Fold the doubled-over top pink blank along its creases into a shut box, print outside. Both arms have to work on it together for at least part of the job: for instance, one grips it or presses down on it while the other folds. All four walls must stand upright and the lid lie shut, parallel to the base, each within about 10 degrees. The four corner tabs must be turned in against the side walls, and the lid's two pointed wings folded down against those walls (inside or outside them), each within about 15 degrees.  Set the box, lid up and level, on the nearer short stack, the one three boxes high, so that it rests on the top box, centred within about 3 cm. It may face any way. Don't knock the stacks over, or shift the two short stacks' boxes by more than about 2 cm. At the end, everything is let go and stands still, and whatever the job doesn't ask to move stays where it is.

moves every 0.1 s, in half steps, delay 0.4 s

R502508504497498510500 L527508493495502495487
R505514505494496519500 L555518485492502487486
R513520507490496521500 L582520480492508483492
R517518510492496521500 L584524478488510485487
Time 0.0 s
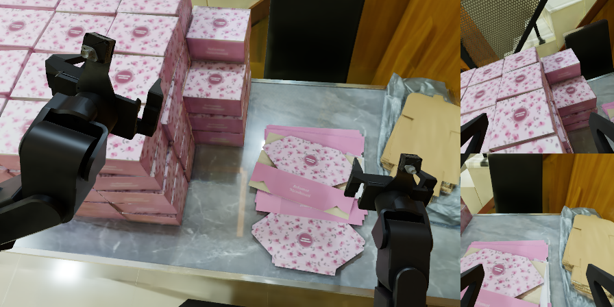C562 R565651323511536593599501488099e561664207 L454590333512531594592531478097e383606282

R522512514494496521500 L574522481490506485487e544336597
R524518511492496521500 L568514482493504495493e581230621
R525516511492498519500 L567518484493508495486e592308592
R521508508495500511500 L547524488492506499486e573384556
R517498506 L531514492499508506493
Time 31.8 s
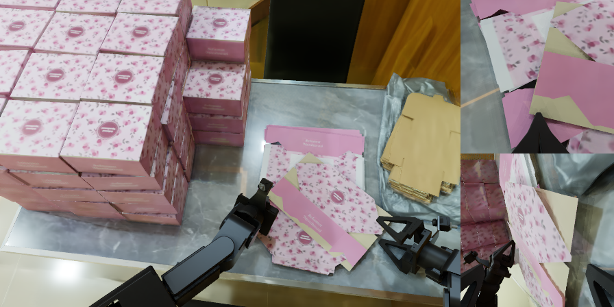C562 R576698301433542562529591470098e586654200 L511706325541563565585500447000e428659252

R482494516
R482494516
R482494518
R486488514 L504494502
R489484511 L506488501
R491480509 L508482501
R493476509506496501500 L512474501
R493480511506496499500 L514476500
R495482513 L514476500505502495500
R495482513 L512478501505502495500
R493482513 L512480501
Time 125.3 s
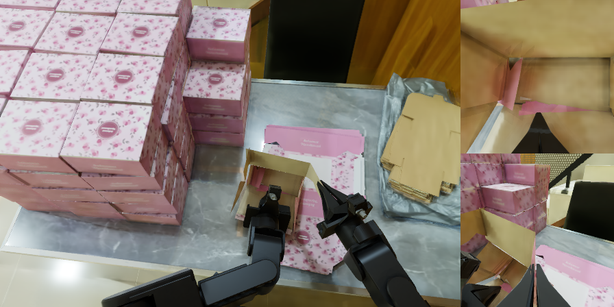C562 R536661318459510591591499541002e598648210 L510698326508546589598512485000e443658258

L509484525508498501500
L506484519
L508484515
L506484513
L506482515
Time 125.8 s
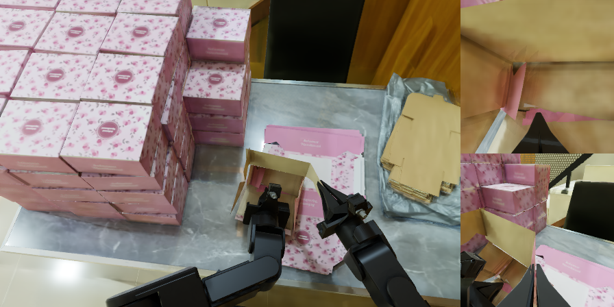C562 R536661318459510591591499541002e598648210 L509699330505542590598515488000e445658259

L508482513
L507484511
L507492505
L502496502
hold
hold
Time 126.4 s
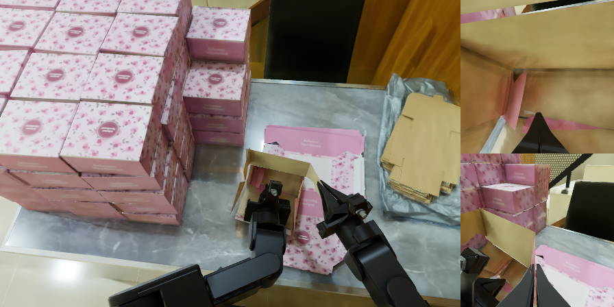C562 R536661318459510591591499541002e598648210 L510697331505541591598515488000e445658260

L496498502500498500500
L492498503500496500500
L486496504500492500500
L482496504500490500500
L483494506502490500500
L480494504502490500500
L476496503502490500500
L476498503502492500500
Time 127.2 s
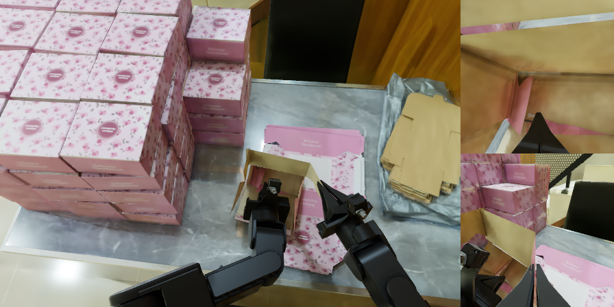C562 R536661318459510591591499542002e598648210 L508697332500541591599515493000e446658260

L482502500
L482502498502496502500
L481500496
L479502496502496500500
L485502496
